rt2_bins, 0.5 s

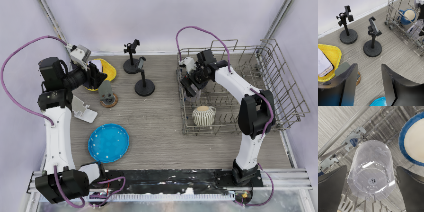R 419 -132 112, 35 39 -85, 77 -64 2, 86. L 340 264 341, 78 -56 -27, -57 -82 2, 40. Camera -173 32 968, 50 1 -87, -1 -100 -1

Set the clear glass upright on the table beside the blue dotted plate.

0 128 128 128 128 128 128 0 128 128 128 128 128 128 139
